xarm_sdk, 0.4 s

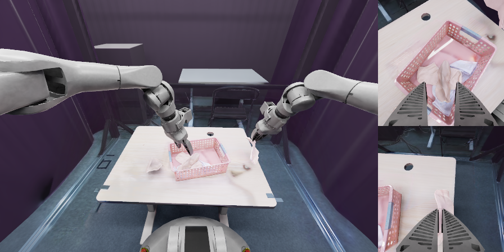R 520 -317 138, 44 8 -90, 8 -100 -5, 7. L 441 50 135, 26 -23 -94, -66 -75 0, 69. Base. Camera -120 25 641, 84 1 -55, 1 -100 0
right.set_servo_cartesian([519.6, -316.5, 137.9, -176.6, -26.2, 3.3])
right.set_gripper_position(53)
left.set_servo_cartesian([440.8, 50.3, 135.3, -180.0, -19.9, -41.5])
left.set_gripper_position(489)
base.move(0.0, 0.0, 0.0)

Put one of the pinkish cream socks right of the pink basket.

right.set_servo_cartesian([517.0, -277.7, 83.0, -176.5, -26.1, 3.1])
right.set_gripper_position(0)
left.set_servo_cartesian([440.7, 39.1, 127.6, -180.0, -20.0, -41.5])
left.set_gripper_position(498)
